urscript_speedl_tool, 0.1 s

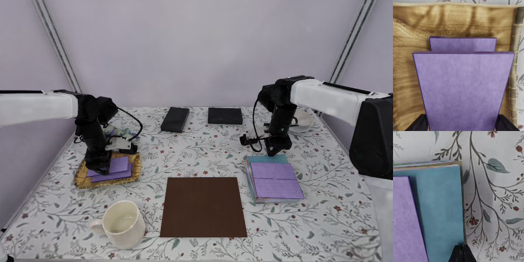R 246 503 480, 0 100 -1, 6 1 100, 0. L -309 521 452, -1 100 2, 19 2 -98, 64. Camera 578, -1 64 77, 100 1 0

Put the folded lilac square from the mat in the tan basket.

speedl(in_tool([0.000, 0.000, 0.000, 0.00, 0.00, 0.00]), a=5) # right
rq_move(255) # right
speedl(in_tool([0.001, 0.012, 0.058, -0.17, -0.08, -0.01]), a=5) # left
rq_move(72) # left
